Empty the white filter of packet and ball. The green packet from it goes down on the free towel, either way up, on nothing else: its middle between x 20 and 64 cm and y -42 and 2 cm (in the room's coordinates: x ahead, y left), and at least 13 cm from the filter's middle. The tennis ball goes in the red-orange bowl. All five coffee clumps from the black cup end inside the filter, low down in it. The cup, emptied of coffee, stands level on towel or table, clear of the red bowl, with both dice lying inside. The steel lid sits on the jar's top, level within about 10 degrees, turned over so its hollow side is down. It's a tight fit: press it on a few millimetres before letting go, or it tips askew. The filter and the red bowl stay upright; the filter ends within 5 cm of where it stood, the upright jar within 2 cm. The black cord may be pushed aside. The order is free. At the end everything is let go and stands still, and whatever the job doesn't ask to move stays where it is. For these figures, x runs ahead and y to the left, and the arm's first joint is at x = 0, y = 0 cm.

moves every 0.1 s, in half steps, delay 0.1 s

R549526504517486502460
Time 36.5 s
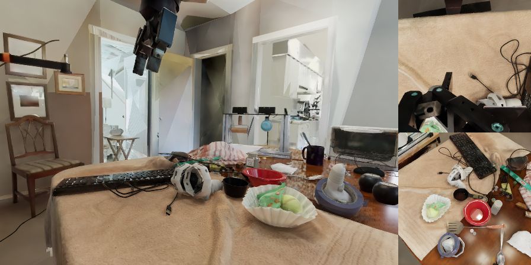C505 R476483350478597496444491583088e402393278

R597550507534472503460
R639574510549460506460
R658586511556454508460
R668590515556450508466
R674586522555450506475
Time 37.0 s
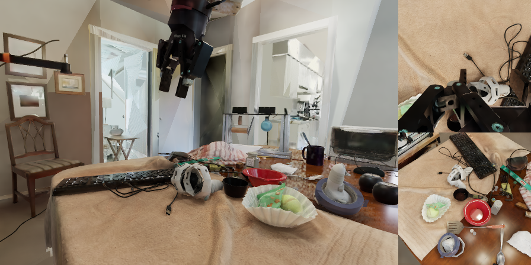C505 R496495350475595518429469563047e414393284

R679584527555448504485
R686584529554448502494
R687586527555446504500
R689588524555444504500
R689590524557444503500
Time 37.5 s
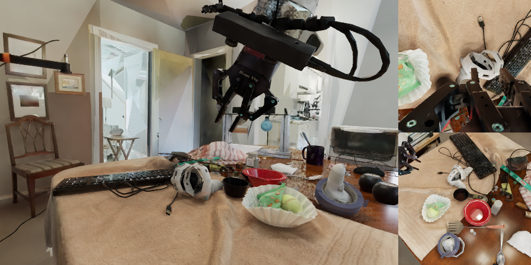C505 R524509353464583542416451525031e443402301

R687592525557446503500
R670594533551452505500
R658594541544458503500
R640588558531468500500
R629576571523476494500
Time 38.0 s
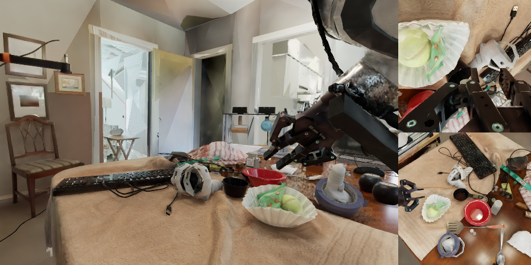C505 R547530355448567553418443491031e475429309

R602534564514482490500
R573500547510486489500
R544482524505492495500
R525480510
R517484502
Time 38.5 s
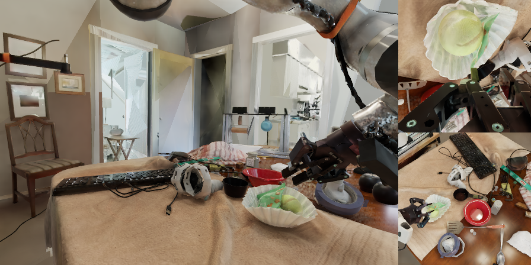C505 R559536363447567553416448482031e485449309

R510490499
R509492502
R505494505
R503496505
R502496506
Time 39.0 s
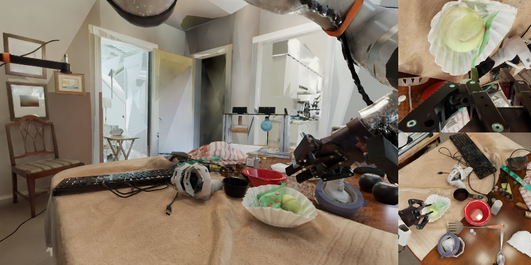C505 R560535363446565553417447481031e486452308

R499498504
hold
hold
hold
R497514505510508506500
R496528509518516512500
